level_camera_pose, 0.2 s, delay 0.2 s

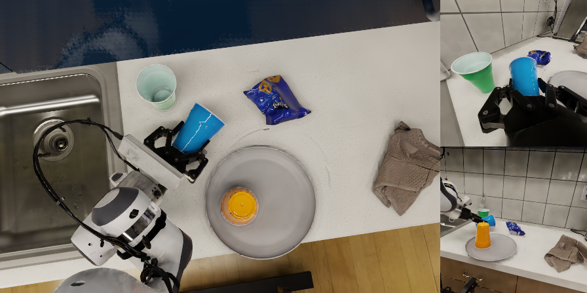R -59 833 180, 53 42 73, 81 0 -59, 69. Camera 907, 0 98 18, 100 0 0
R485708295553542573581500441069

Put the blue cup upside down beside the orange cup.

R485707295553544572580500441069
